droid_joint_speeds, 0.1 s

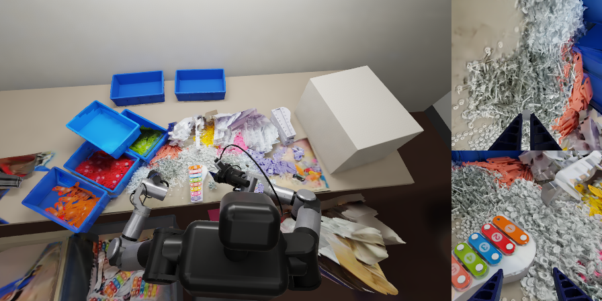R joints -57 -33 68 -89 -28 25 -58, 461 109 120, 50 71 -50, 82 -57 0, 49. L joints -1 44 2 -118 24 78 -50, 392 410 108, 48 25 -84, 71 46 54, 10. Camera -49 38 1284, 48 0 -88, 4 -100 2

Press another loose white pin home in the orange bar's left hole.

[0.07, -0.39, -0.03, -0.42, -0.08, 0.04, 0.02, 0.51, -0.13, 0.07, -0.42, -0.09, -0.36, -0.02, 0.24, 1.00]
